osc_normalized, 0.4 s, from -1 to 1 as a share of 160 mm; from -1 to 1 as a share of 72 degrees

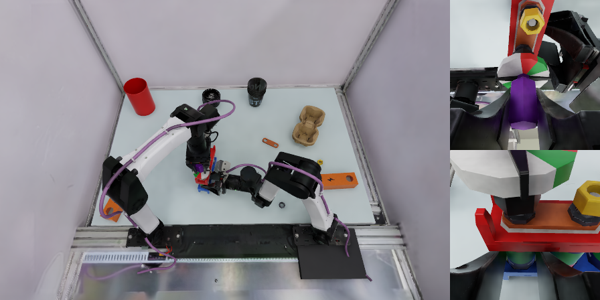R 200 122 69, 20 98 -6, 98 -20 0, 36. L 196 129 193, 1 -2 -100, -2 -100 2, 26. Camera -183 30 969, 51 1 -86, 0 -100 -2

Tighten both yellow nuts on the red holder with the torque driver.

[0.000, 0.000, 0.000, 0.000, 0.000, 0.000, 0.54, 0.025, -0.001, -0.006, 0.000, 0.001, -0.434, 0.71]
